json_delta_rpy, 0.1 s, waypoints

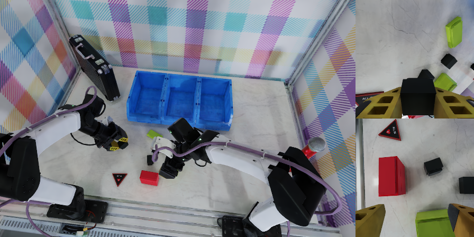R 177 17 99, 0 56 -83, 99 -12 -9, 71. L 244 195 86, 10 -54 -84, 55 -67 49, 31. Camera -128 -44 833, 57 4 -82, 10 -99 2

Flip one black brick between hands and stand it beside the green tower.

{"right": {"position": {"x": 17.6, "y": 9.9, "z": 38.5}, "rotation": {"roll": 16.3, "pitch": -3.7, "yaw": 1.4}}, "left": {"position": {"x": 9.1, "y": -28.1, "z": 33.9}, "rotation": {"roll": -11.0, "pitch": -9.3, "yaw": -3.8}, "grip": 0.25}}
